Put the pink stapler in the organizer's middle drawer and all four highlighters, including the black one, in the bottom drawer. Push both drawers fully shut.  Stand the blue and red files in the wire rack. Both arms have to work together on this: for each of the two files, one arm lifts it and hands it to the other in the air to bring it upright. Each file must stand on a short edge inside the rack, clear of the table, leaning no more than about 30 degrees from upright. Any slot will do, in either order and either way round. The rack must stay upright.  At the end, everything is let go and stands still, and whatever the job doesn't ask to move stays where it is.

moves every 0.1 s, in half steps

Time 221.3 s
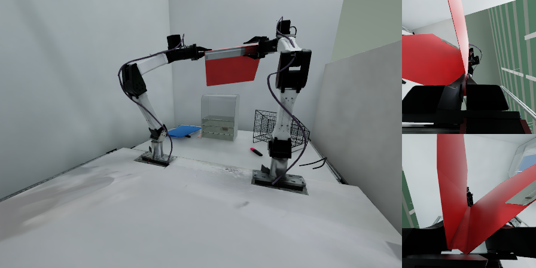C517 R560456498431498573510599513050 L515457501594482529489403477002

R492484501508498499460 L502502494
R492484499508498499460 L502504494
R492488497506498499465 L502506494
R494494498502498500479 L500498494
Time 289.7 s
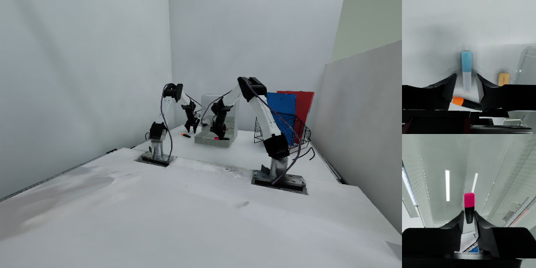C517 R534592520484592536514465593023 L482600586518590541590501456050

R494518498502494500490
R494514500502494500490
R494512498502494500490
R496512498502494500490
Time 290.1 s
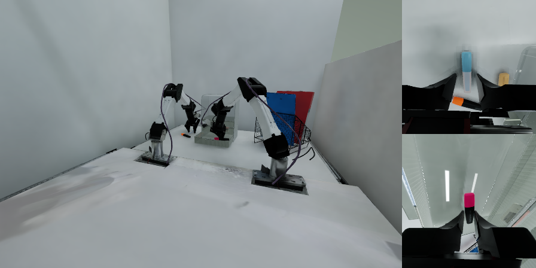C517 R534593520484592537513465593023 L482600586518590541590501456050

R496512498
R496506500
R496500502
hold
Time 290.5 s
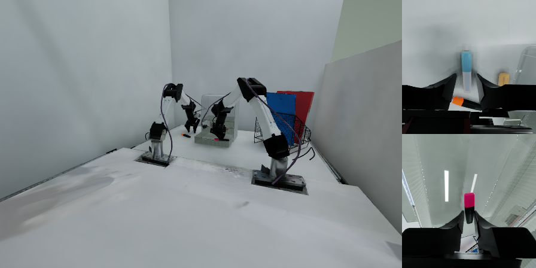C517 R534595520483591537511464593023 L482600586518590541590501456050

hold
hold
hold
hold
R500500498498500500514 L500498500500500500460
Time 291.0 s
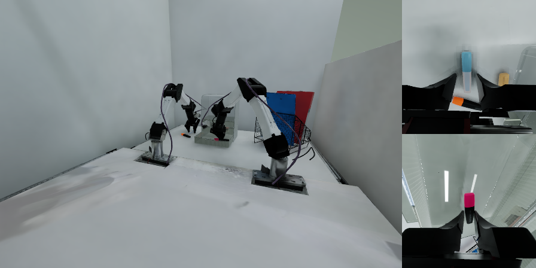C517 R534595520483591537511464593023 L482600586519590540590501456045

R500500498498500500510 L500498500500500500460
R500500498498500500509 L498498502500500502461
L496498502502500504481
L496498502502500504481
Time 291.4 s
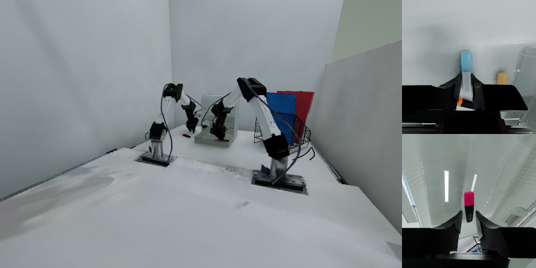C517 R534595520483591537511464593033 L483600586520590540590500456021

L496498502502500504481
R502480494 L496498504
R505462492 L496498504
R507432487 L496484502
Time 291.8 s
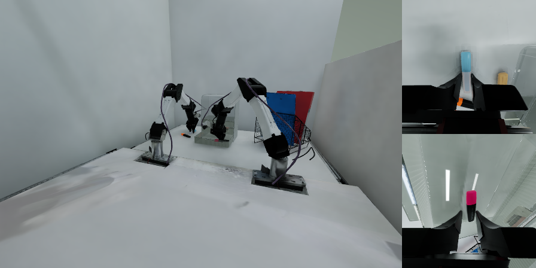C517 R535595518484592534511467594033 L483600586519590540590500457021

R507402487 L498472502
R505378490508502505500 L498464502
R514376481509512511500 L497438488504506498490
R525390466507522515500 L498414476510514495490
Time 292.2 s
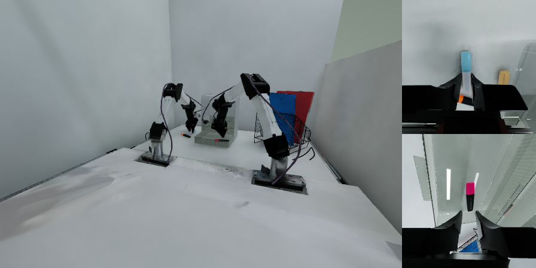C517 R536584516483592535512467593033 L481598584517591538590502457021

R530420458503526514500 L498406474515516493490
R541450443497534516506 L498414456521526492490
R547470438493540517506 L500436446523534488490
R543478445495536516505 L502464446519536488490
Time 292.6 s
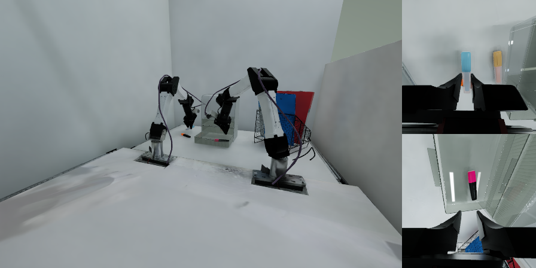C517 R541578508483592536526469592038 L478588574521589541586504449021

R540472447497538518505 L504468450523538486490
R538466447500540520500 L505462458532542483490
R534470455500536520500 L505462464529536484490
R536468453500540520500 L507454462534540483490
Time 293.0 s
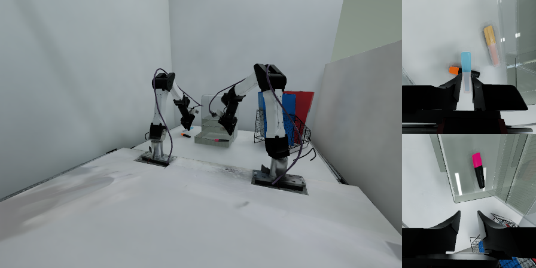C517 R546577500483592535540474588042 L476587562528586542578504438021

R536466455502542522500 L513448465536542483490
R532474458500536520500 L511462467529538484490
R536472453500540520507 L516462457529542486490
R538470451502544522507 L524460456531548487490
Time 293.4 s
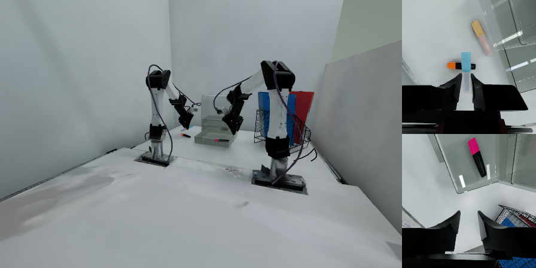C517 R552573493482591537558480579046 L475582553539580546567510426021

R530478458501536518506 L523472464525540490490
R534476453500538520505 L534468459525544492490
R536476449498542522505 L546468458527548494490
R548482430496548524507 L561478441524554498490
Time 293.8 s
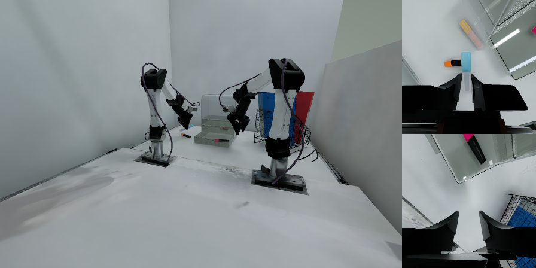C517 R557571486482590539571485569052 L475580546545576546556516419021

R552478424494552526500 L576478434524560502490
R548476426494550526506 L593480445521558508490
R546480428492550523500 L598488452517556511490
R533490443492538519500 L577496466511540511490
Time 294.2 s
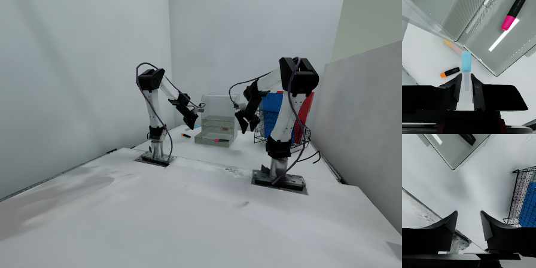C517 R566567476482589543588495548059 L489577534555574539529527408021

R517498459493524513500 L572500476509534515490
R504502478495512508500 L573498486510530519490
R497504488496506504500 L573496492509528517490
R499504490498506502500 L585496491510532519490
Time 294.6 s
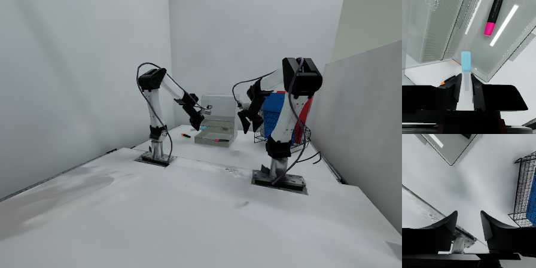C517 R568567473481589542591499542059 L499577529554578533511532406021

R499502492 L585500491508530519490
R501502492 L577500492508526519490
R502500494 L577522496507526517490
R502500496 L568540502507522515490
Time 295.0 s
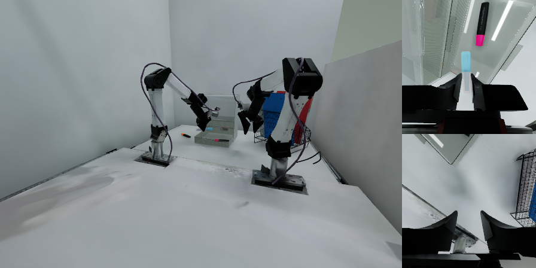C517 R568567472482589542591500540059 L509579527550582529496536407021

L553542508505518512490
L545546516506512504490
L538534525506508497490
L538530531509506493490
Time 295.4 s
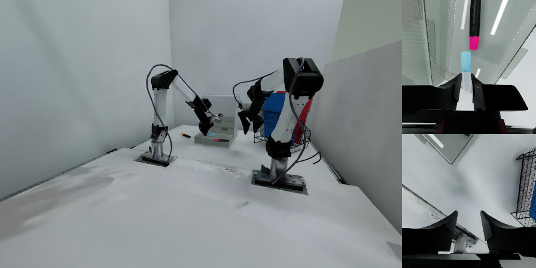C517 R568567471481589542592500540059 L512587526545585526489535407021

L534534527507506493490
L528530520505504492490
L523528518502504494490
L519528512502504494490
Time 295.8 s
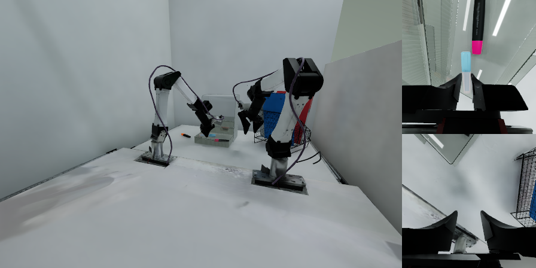C517 R568567471482589542592500540059 L514590529547584528489537408021

L517532509500504496490
L513534509
L513534509
L513532509
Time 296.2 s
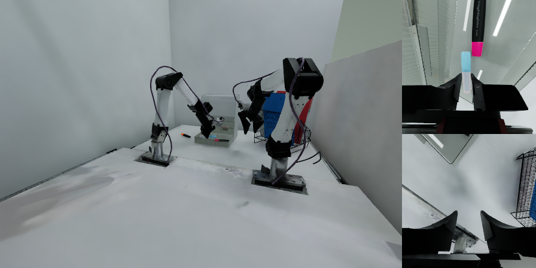C517 R568567471482589542592500540059 L515592529547584528489537408021

L511528507
L509522507
L510518505
L510516505
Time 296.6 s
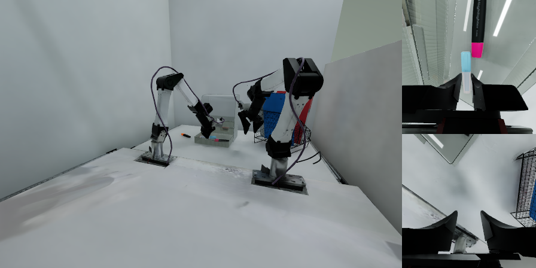C517 R568567471482589542592500540059 L515593530547583528489538408021

L508516505
L508516505
L506516502
L506510500
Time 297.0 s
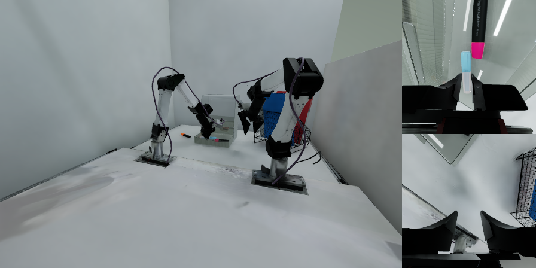C517 R568567471482589542592500540059 L515595530547584528488538408021

L508502499
L506498497
L502498496
hold
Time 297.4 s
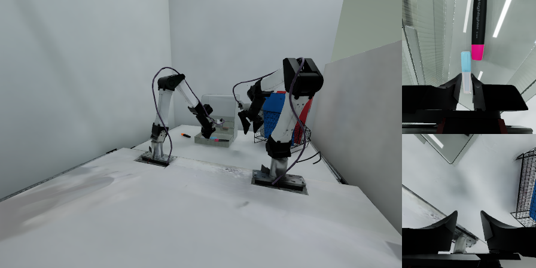C517 R568567471482589542592500540059 L516596530548583528488538408021

hold
hold
hold
L498500500500500500514
L498500500500500500510
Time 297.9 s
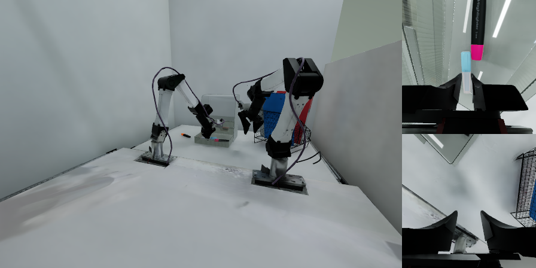C517 R568567471482589542592500540059 L516596530549583527488537408026

L500500500500500500509
hold
hold
hold
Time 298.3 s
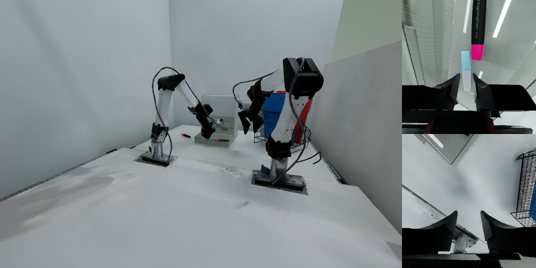C517 R568567472482589542592500540059 L516596530549583527488537408031

L494478496
L489458493
L475418488
L465380487500498498500
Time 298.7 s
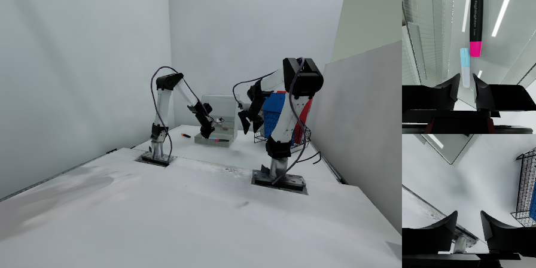C517 R568567472482589542592500540059 L515594529548584526487536408031

L444384497497488492500
L429408508493478487500
L427444512489476487500
L419472509485472489500
